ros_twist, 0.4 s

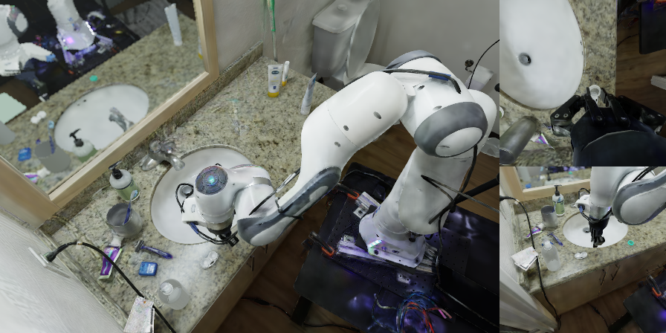R 438 324 79, 1 0 -100, -96 29 -1, 30. Camera 209 555 974, 27 -46 -85, -87 -50 0

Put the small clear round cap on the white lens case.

twist: {linear: {x: 0.006, y: 0.065, z: 0.003}, angular: {x: 0.00, y: 0.00, z: 0.00}}
gripper: {position: 0.000}
